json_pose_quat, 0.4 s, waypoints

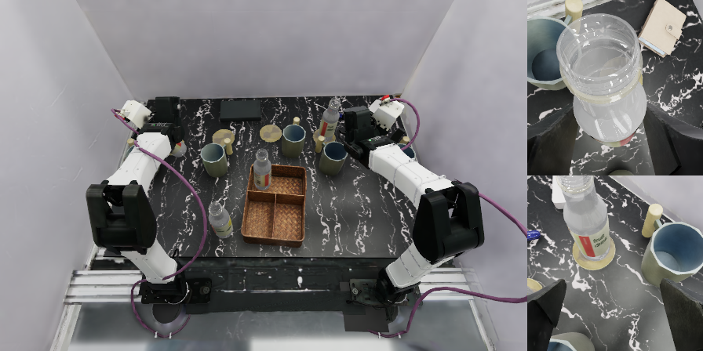R 444 -307 181, 65 -67 -35, -71 -70 1, 90. L 446 395 172, 50 68 -54, 87 -42 28, 59. Camera -98 44 853, 50 1 -86, 1 -100 -1
{"right": {"position": [0.444, -0.307, 0.181], "rotation": [0.225, 0.759, -0.315, 0.524], "gripper": 0.090}, "left": {"position": [0.446, 0.395, 0.172], "rotation": [0.143, -0.706, -0.520, -0.460], "gripper": 0.059}}

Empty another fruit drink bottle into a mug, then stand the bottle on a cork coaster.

{"right": {"gripper": 0.091}, "left": {"position": [0.446, 0.395, 0.165], "rotation": [0.118, -0.707, -0.532, -0.452], "gripper": 0.017}}
